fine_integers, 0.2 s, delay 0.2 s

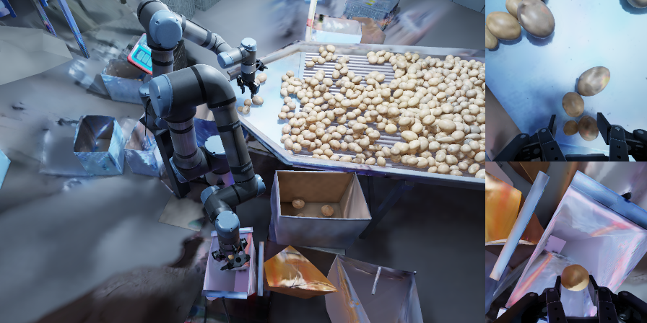R -234 -562 5, 0 0 -100, -95 32 0, 41. L 441 21 63, 0 0 -100, 13 -99 0, 61. Camera -490 -894 1203, 41 43 -80, 72 -70 0
-23373,-56204,501,-18246,25536,61,4119,44145,2093,6282,-31328,-2057,11,6064

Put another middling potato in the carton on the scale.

-23366,-56198,496,-18248,25533,68,6266,44268,2263,1425,-31329,-2054,-12,6024
